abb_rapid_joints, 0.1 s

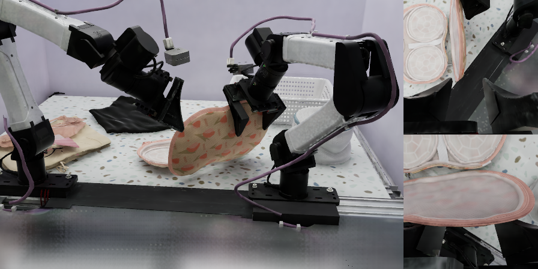R joints 30 42 37 -51 -4 -6, 154 -205 126, 45 35 -82, 61 -79 -1, 82. L joints -104 73 53 -26 -41 -35, 17 -33 186, 51 -66 -55, -78 -62 2, 55. Camera -948 -181 547, 92 8 -37, 9 -100 1
T_ROB_R: MoveAbsJ [29.7,41.7,36.9,-50.7,-4.4,-6.2], vmax, fine, tool0;
T_ROB_R: g_MoveTo 81.6;
T_ROB_L: MoveAbsJ [-104.2,72.7,53.3,-26.2,-41.1,-35.0], vmax, fine, tool0;
T_ROB_L: g_MoveTo 55.4;

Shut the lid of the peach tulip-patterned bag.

T_ROB_R: g_MoveTo 82.5;
T_ROB_L: MoveAbsJ [-103.7,73.3,51.2,-22.7,-43.6,-33.6], vmax, fine, tool0;
T_ROB_L: g_MoveTo 56.4;
